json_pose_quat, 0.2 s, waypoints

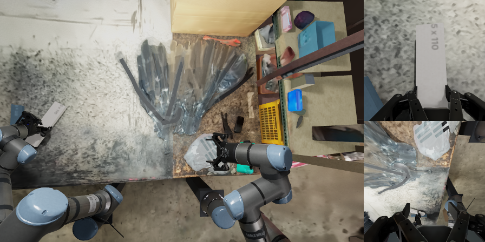R 379 -200 421, 0 50 -87, -100 0 0, 88. L 506 637 31, 21 -13 -97, -54 -84 0, 59. Camera 450 22 1197, 7 -15 -99, -1 -99 15
{"right": {"position": [0.379, -0.200, 0.421], "rotation": [0.183, -0.683, 0.684, 0.180], "gripper": 0.088}, "left": {"position": [0.506, 0.637, 0.031], "rotation": [0.035, 0.952, -0.278, 0.121], "gripper": 0.059}}

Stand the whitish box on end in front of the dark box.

{"left": {"position": [0.507, 0.638, 0.050], "rotation": [0.033, 0.952, -0.278, 0.121], "gripper": 0.019}}
